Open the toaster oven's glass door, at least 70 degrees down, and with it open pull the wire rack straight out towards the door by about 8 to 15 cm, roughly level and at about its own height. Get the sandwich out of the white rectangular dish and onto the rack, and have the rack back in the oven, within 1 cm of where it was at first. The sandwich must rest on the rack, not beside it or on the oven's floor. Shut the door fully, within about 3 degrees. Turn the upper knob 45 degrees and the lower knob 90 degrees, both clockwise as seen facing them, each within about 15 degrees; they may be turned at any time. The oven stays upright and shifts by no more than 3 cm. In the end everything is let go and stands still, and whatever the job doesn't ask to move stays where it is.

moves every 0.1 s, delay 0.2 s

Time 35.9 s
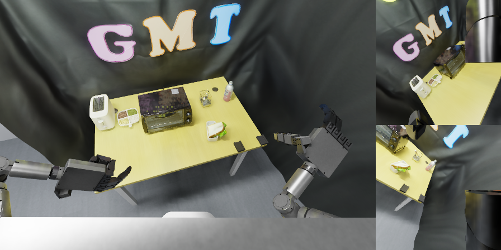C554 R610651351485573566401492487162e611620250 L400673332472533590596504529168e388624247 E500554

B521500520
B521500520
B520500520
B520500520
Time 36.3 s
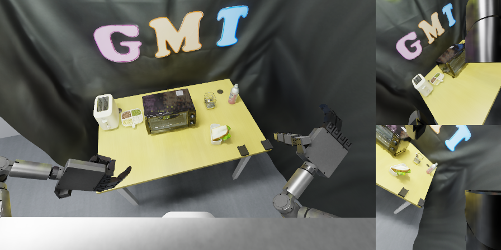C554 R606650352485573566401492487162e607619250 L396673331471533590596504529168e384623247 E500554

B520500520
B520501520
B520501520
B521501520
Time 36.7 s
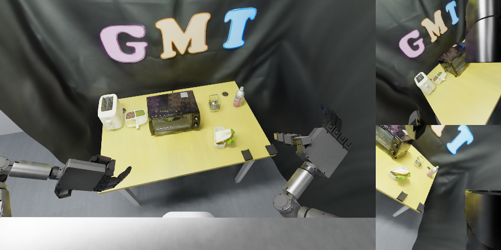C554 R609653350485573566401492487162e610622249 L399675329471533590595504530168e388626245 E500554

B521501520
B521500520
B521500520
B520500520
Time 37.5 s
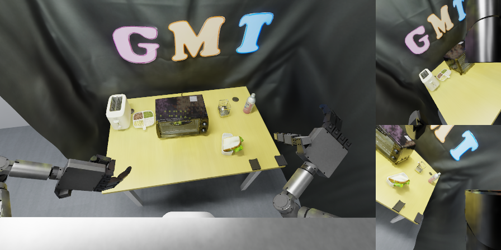C554 R606653351485573566401492487162e607622250 L396676331471533590596504529168e384626247 E500554

B521500520
B521500520
B521500520
B520500520
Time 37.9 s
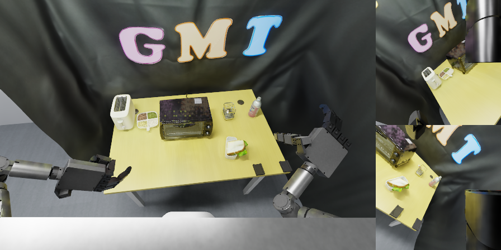C554 R610653351485573566401492486162e611622249 L400676329471533590595504530168e388626245 E500554

B520501520
B520501519
B521501520
B521500520
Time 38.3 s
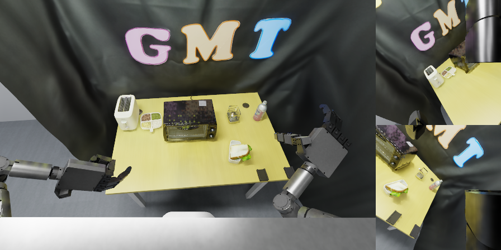C553 R610649352485573566401492487162e611618251 L400672331471533590595504529168e388622247 E500554

B521500520
B521500520
B520500520
B520500520
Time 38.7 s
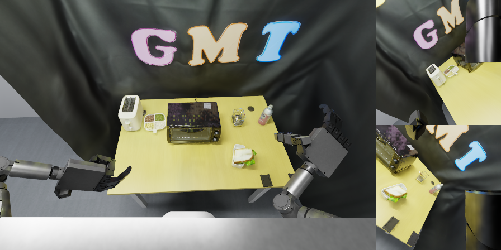C554 R610654350486573566401492488162e610623249 L400676331472533590596504528168e388626247 E500554

B520500520
B521500520
B521500520
B521501520
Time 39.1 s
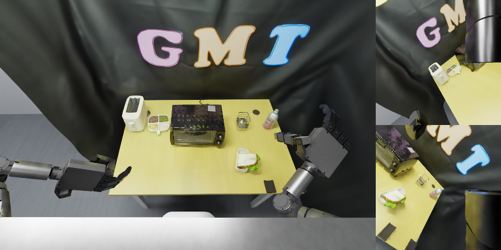C554 R608653350485573566401492487162e609622248 L398676330471533590596504529168e386626246 E500554

B521501520
B521501520
B521500520
B520500520
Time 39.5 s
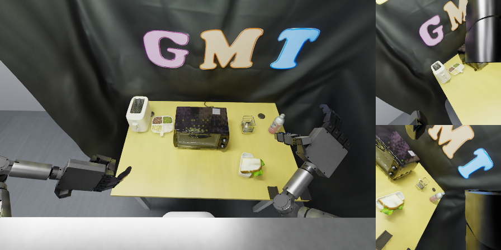C554 R610654350485573566401492486162e612623249 L400676329471533590595504530168e389626244 E500554

B520500520
B520500520
B520500520
B521500520
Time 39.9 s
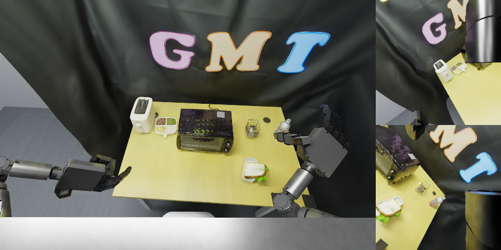C554 R610653349485573566401492487162e611622248 L400676329471533590596504529168e388626244 E500554

B521500520
B521500520
B521500520
B521500519
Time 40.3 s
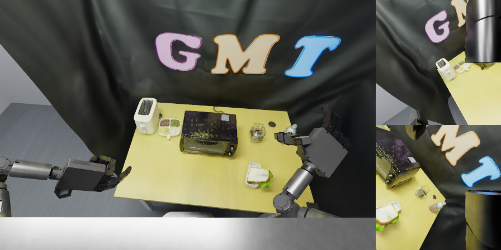C554 R611652349486573566401492488162e611621248 L401675330472533590596504528168e388625246 E500554

B521500519
B520500519
B520500520
B520500520
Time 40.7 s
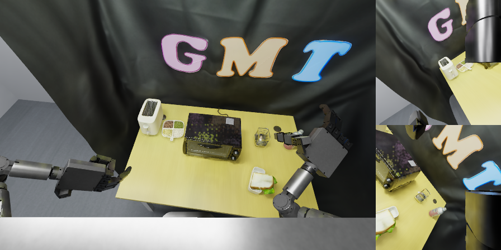C554 R611651352485573566401492486162e613620251 L401673330470533590595504530168e390624246 E500554

B521500520
B521500520
B521500520
B521500520
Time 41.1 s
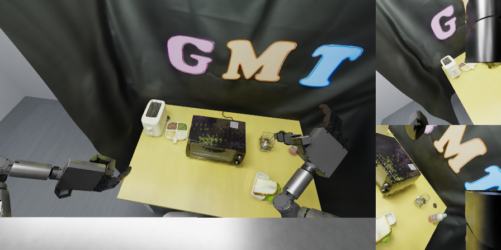C554 R610653351485573566401492487162e611622250 L400675330471533590596504529168e388626246 E500554

B521500520
B520500520
B520500520
B520500520
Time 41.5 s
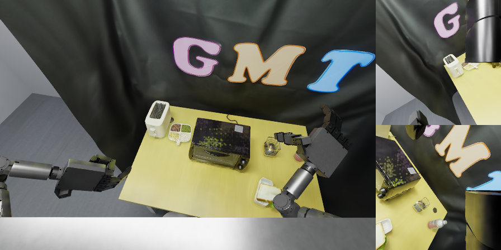C555 R607654347486573566401492488162e607623246 L397677328472533590596504528168e384627244 E500554

B521500520
B521500520
B521500520
B521500520
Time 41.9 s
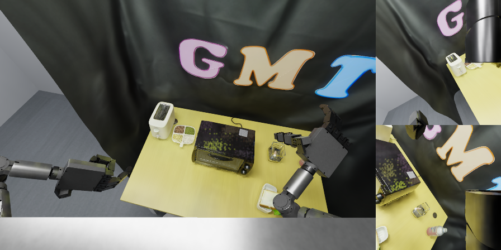C554 R610652351485573566401492487162e611621250 L400674331471533590596504529168e388624246 E500554

B521500520
B520499520
B520499520
B520499520
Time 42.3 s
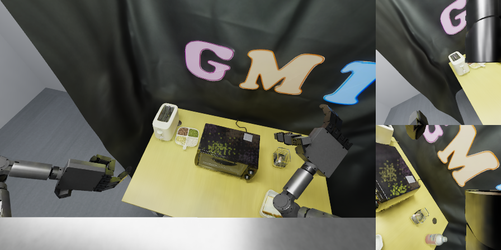C554 R609653353484573566401492486162e611622251 L399675330470533590595504530168e388626245 E500554

B521500520
B521500520
B521500520
B521500520
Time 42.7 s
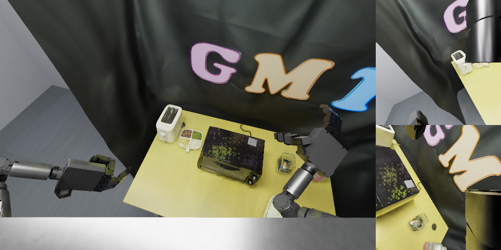C554 R607651349485573566401492487162e608620247 L397673328471533590596504529168e385624244 E500554

B521500520
B521500520
B521500520
B520499520
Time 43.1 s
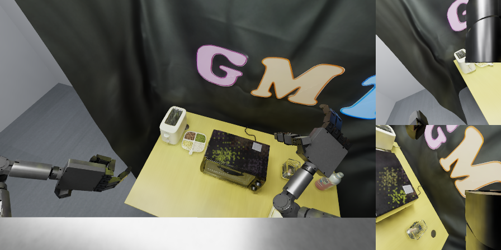C554 R612651351485573566401492487162e613620250 L402673331471533590596504529168e390623247 E500554

B520499520
B520499520
B521499520
B516500515
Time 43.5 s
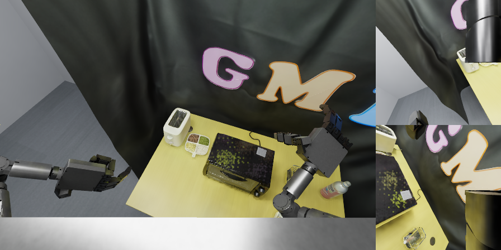C554 R609652355485573566401492486162e610621253 L399675333471533590595504530168e387625249 E500554

B511500510
B506500505
hold
hold
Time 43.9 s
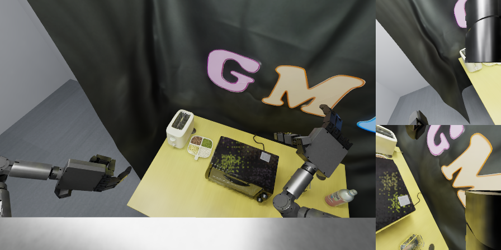C554 R606655348485573566401492487162e607624246 L396677328472533590596504529168e384627244 E500554

hold
R498503495501503504500
R496505490501506508500
R495505492501505506500
R496505492501505506500
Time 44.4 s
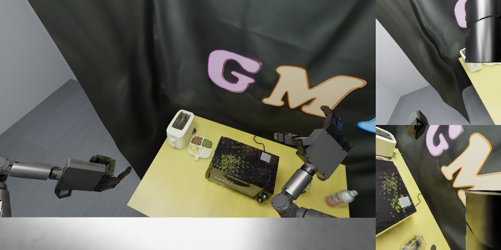C554 R606655346485572567401488490162e605624246 L396677328472533590596504529168e384627244 E500554

R495506490501506508500
R494507488501507509500
R496505492501505506500
R496505492501504506500
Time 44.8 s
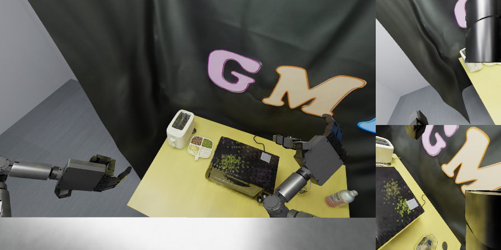C554 R604657342483569570403477498162e599624245 L396677328472533590596504529168e384627244 E500554

R496506489501506508500
R495507488501507509500
R496505492501505506500
R495505492501505506500
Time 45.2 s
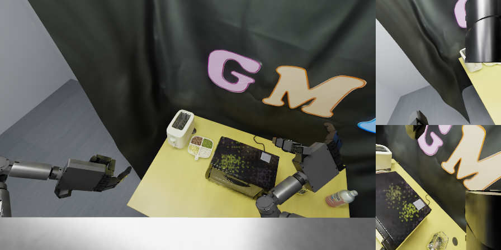C554 R603660338482566573406467506162e593624244 L396677328472533590596504529168e384627244 E500554

R495506489501506508500
R495506488502507509500
R497505492501505507500
R496505492500505507500
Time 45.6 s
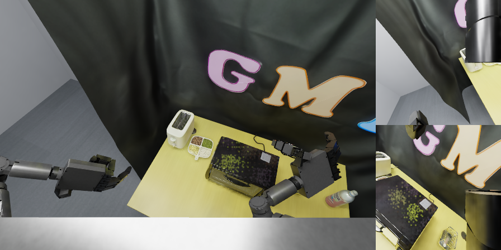C554 R601662334481562576411457513162e588623243 L396677328472533590596504529168e384627244 E500554

R495506490502506508500
R494507489502507509500
R496505491500505506500
R496504492501504506500
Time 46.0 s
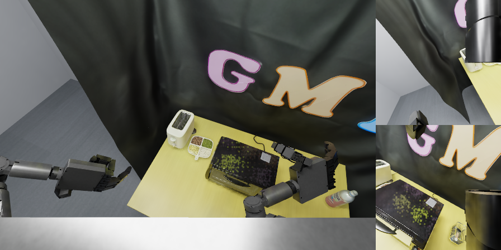C554 R600664330481558579418447520162e584622243 L396677328472533590596504529168e384627244 E500554

R496505490502506508500e497498501
R495507488501507509500e496498502
R496504493501504506500
R497504492501505506500
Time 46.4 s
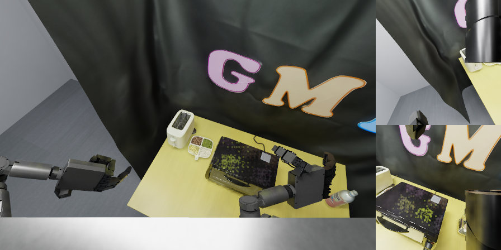C554 R598667325482555582426438526162e581622242 L396677328472533590596504529168e384627244 E500554

R496505489501506508500
R494507488501507509500
R496505492501505506500
R496505492501505506500
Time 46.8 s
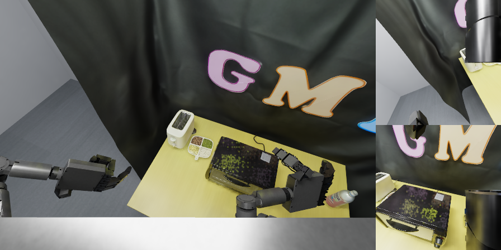C554 R597669321483551584436430530162e579621242 L396677328472533590596504529168e384627244 E500554

R496506490502506508500
R495506489501506509500e502500501
R496504491501505506500e504501503
R496504493501504506500
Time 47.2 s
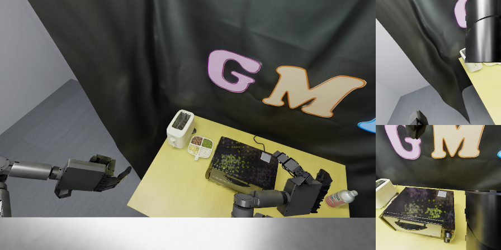C554 R595671317485548586447422534162e577621241 L396677328472533590596504529168e384627244 E500554

R496506490501506508500
R496506489502507509500
R496504492501505506500
R497505491501505506500
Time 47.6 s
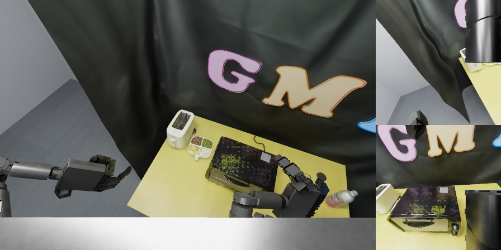C554 R594673313488545589458417536162e577621241 L396677328472533590596504529168e384627244 E500554

R496506489501506508500e505502500
R495507488501507509500e506502501
R497504494501504506500
R497505493501505506500
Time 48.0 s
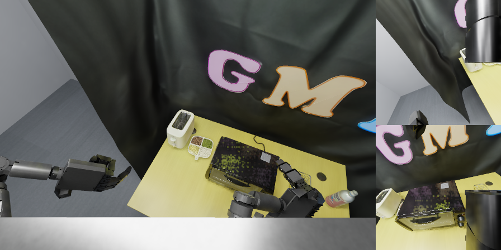C554 R592675308491542590472412538162e577621240 L396677328472533590596504529168e384627244 E500554

R496507490502507508500
R495508489501507509500
R497505493501504506500e507502501
R496506493501504506500e509503502
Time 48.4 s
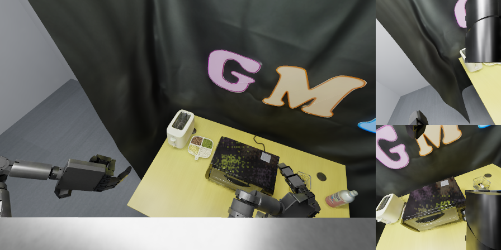C554 R590678305495539592484409538162e578621239 L396677328472533590596504529168e384627244 E500554

R496508492501506508500
R495509491502507509500
R497506494501505506500
R497507494501505506500
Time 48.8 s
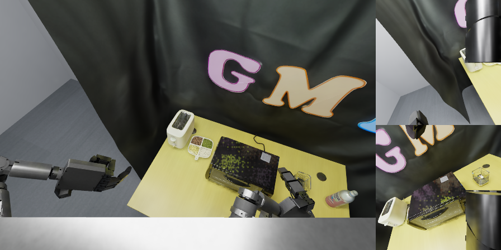C554 R588681302498537593498407537162e580622238 L396677328472533590596504529168e384627244 E500554

R496509493502506508500e509503501
R495511491501507509500e511503501
R498507495501504506500
R497507496501504506500
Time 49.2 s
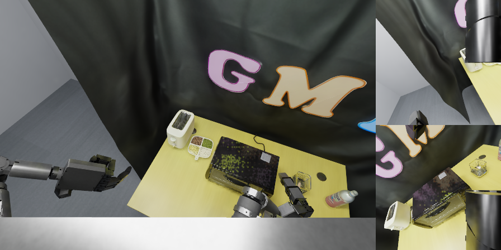C554 R586684298503535593511407535162e582623237 L396677328472533590596504529168e384627244 E500554

R497510494501506508500
R496511493501507509500
R497508495501505506500e510502502
R497509495501505506500e511502503
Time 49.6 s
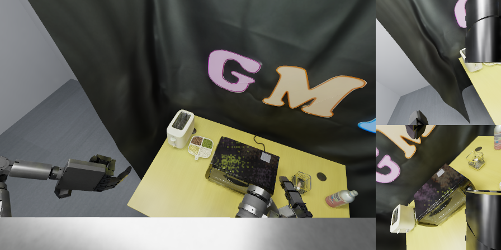C554 R585688296506534594524408532162e584623236 L396677328472533590596504529168e384627244 E500554

R497511496501506507500
R496512495502507508500
R497509495501505506500
R497510495501505506500
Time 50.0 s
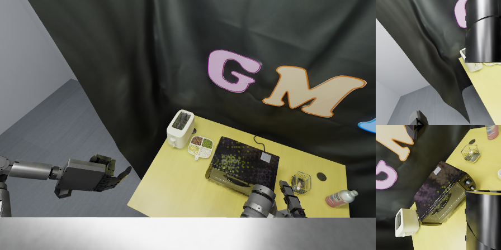C554 R583692294511533594536411527162e587624235 L396677328472533590596504529168e384627244 E500554

R496511495502506508500e512502499
R496512494501506509500e514502498
R498509497501504506500
R498510496501505506500
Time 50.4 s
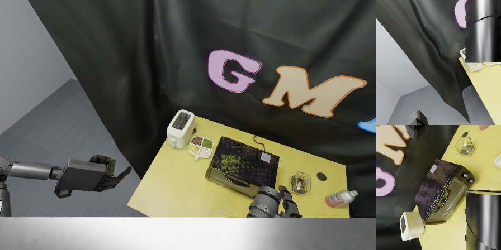C554 R582697292516533593548415522162e590625234 L396677328472533590596504529168e384627244 E500554

R496512495501506508500
R496512494501507508500
R498509495501506506500
R498510495501505506500e510501496
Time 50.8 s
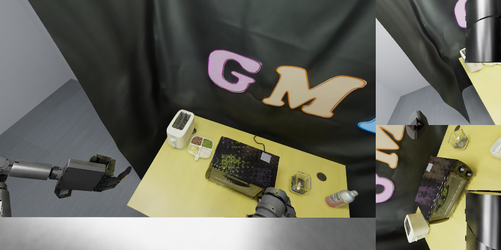C554 R580701290520533592559421516162e593625231 L396677328472533590596504529168e384627244 E500554

R496512495501506508500e512501495
R497512495501506508500
R498509495501505506500
R498509495501505506500
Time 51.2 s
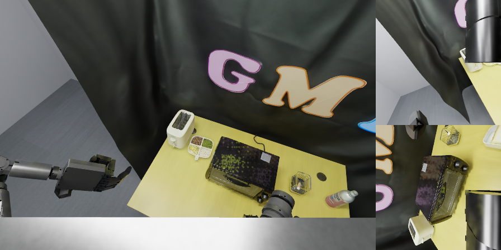C554 R578706288524534591568427509162e596625229 L396677328472533590596504529168e384627244 E500554

R496511495502506508500
R496512494502507508500
R498510494501505506500
R498510495500505506500
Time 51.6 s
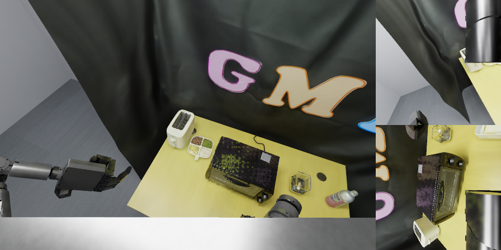C554 R577710286529534590576435501162e598625225 L396677328472533590596504529168e384627244 E500554

R497510495500506507500
R497509496501505506500
R498509496501504505500
R499507496501504504500
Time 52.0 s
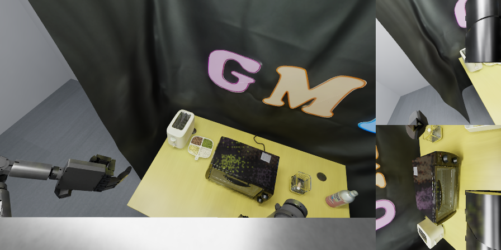C554 R575714285532536587582443493162e600625222 L396677328472533590596504529168e384627244 E500554

R499507496501504504500
R498507496500503504500
R499506497500503504500
R499505498501503504500
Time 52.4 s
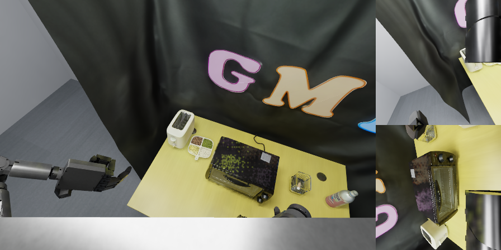C554 R574717283535537586585449488162e601625220 L396677328472533590596504529168e384627244 E500554

R499505497501503503500
R499505497500502503500
R498504498500502503500
R499504499
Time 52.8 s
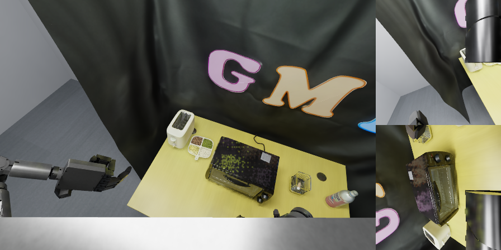C554 R573719282536538585587454484162e602624218 L396677328472533590596504529168e384627244 E500554

R499503498500502502500
R500502499
R500502499
R499502499501501501500
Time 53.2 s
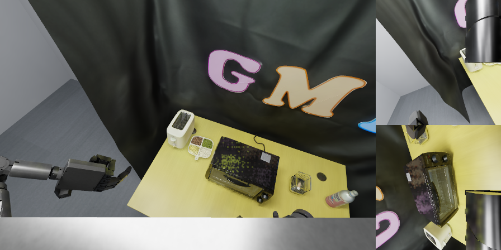C554 R573721282537539584588456481162e602624218 L396677328472533590596504529168e384627244 E500554

R499502499501501502500
R500503498500501502500
R500503499
R500502499500501501500
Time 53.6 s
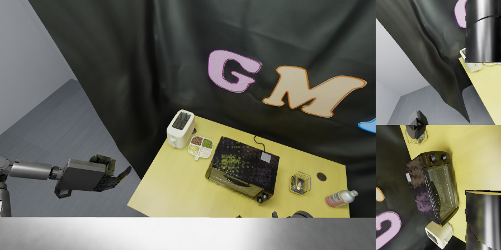C554 R572722281538539584589459480162e602624217 L396677328472533590596504529168e384627244 E500554

R499502499500502502500
R499502499
R500502499500501501500
R499502499
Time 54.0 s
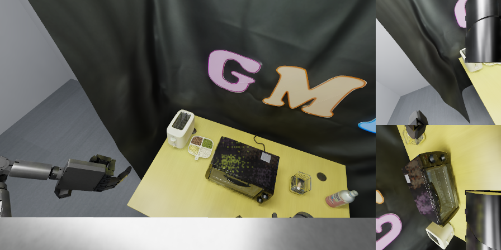C554 R572723281538540583589461478162e603624217 L396677328472533590596504529168e384627244 E500554

R499502499500501501500
R500502499500501502500
R500502499
hold
